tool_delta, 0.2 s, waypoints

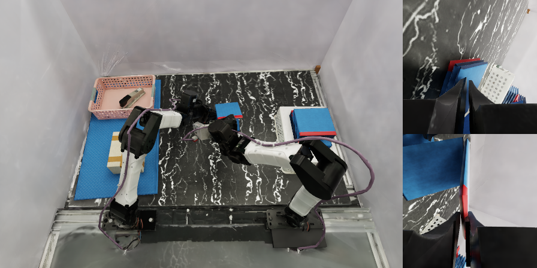R 73 796 555, -8 39 92, -5 -92 39, 8. L 21 925 674, 61 57 56, 41 -82 39, 0. Camera 960, -4 85 52, 100 5 0

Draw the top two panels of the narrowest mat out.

R499502493498499502492 L492496506499500501500
